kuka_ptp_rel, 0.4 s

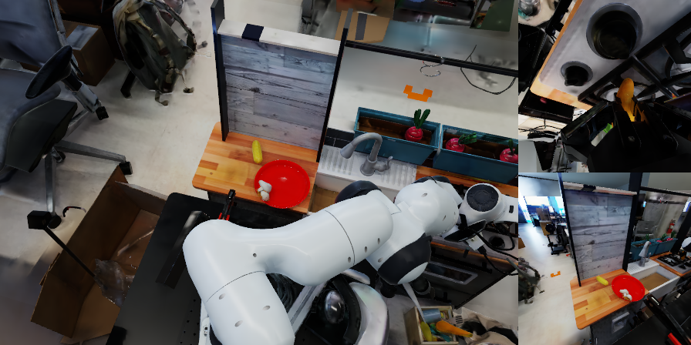R joints -44 92 -3 -48 8 176 -4, 584 -606 49, 40 -42 -82, 72 69 0, 19. Camera -185 -96 1265, 50 15 -85, 29 -96 0

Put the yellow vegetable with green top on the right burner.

PTP_REL {A1 -0.02, A2 0.25, A3 -0.02, A4 0.51, A5 -0.08, A6 -0.21, A7 0.08}
GRIP(0.4)
